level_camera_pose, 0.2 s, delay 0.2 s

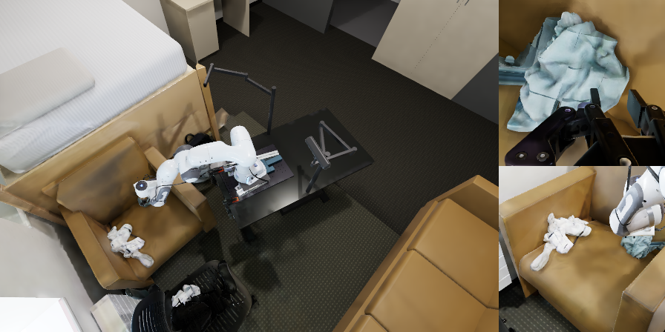R -780 1641 660, -31 95 11, -15 7 -99, 34. Camera 1691, 0 86 50, 100 0 0
R305910415469595511485507401034

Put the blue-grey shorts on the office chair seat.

R305910415469594511485507401033
